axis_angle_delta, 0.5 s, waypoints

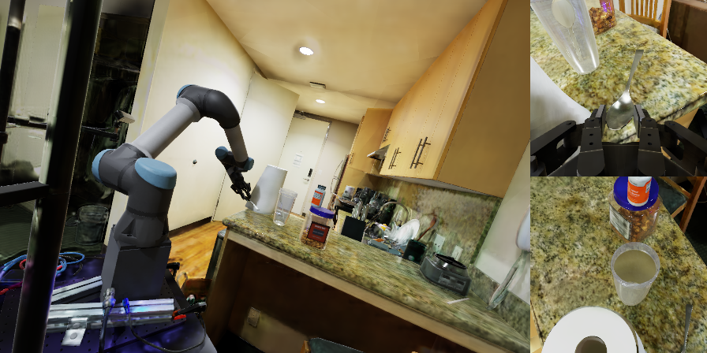R 583 255 80, 14 -81 -57, -98 -6 -16, 31. Camera -222 -683 368, 69 71 -12, 71 -64 28

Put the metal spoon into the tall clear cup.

position: 2.4 -3.7 15.4; rotation: 0.92 0.28 0.26 2.3; gripper: 0.0
